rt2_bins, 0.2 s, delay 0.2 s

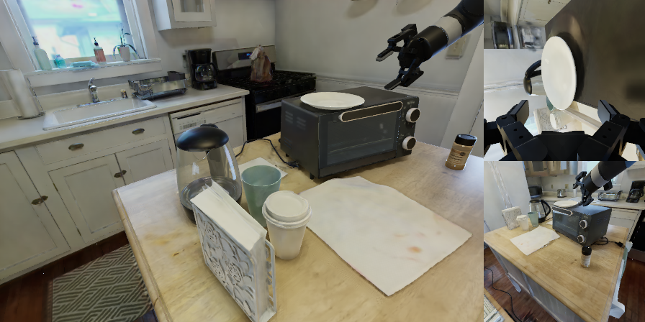R 605 -272 283, 41 76 -50, -23 -45 -86, 85. Camera 310 470 400, 71 -53 -47, -63 -78 -6

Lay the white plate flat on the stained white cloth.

0 130 130 125 128 128 128 120
